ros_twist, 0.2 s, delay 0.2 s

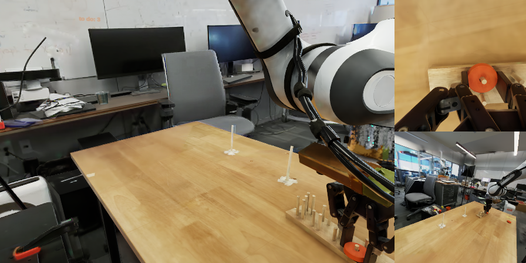R 606 -195 26, -8 3 -100, 17 98 2, 36. Camera 210 -357 357, 50 81 -31, 84 -54 -7

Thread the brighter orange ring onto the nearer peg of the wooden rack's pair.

twist: {linear: {x: 0.000, y: 0.000, z: 0.000}, angular: {x: 0.00, y: 0.00, z: 0.00}}
gripper: {position: 0.000}
